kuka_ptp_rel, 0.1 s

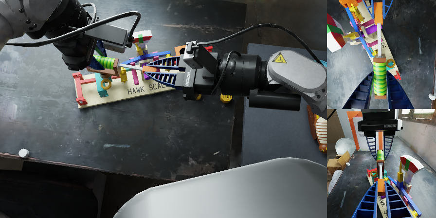R joints -28 -51 42 -91 43 -29 -4, 427 -37 161, 39 89 -25, 91 -40 -1, 14. L joints -96 33 -95 -44 -56 -73 -1, 476 73 163, -12 -23 -97, -91 41 1, 24. Camera 126 7 869, 28 -7 -96, -23 -97 0

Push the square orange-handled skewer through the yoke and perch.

R: PTP_REL {A1 -0.33, A2 0.20, A3 0.24, A4 0.13, A5 0.13, A6 0.19, A7 0.18}
R: GRIP(0.0)
L: GRIP(0.0)
